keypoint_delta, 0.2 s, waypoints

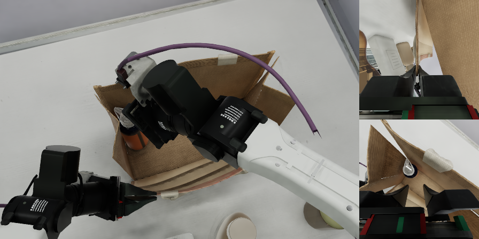R -57 630 228, -57 71 41, 60 2 80, 46. L -68 686 86, 71 68 19, 4 -31 95, 3. Camera 818, -1 94 34, 100 1 0

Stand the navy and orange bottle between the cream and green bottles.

R481494508499492512495490504 L498517505486517494488512502
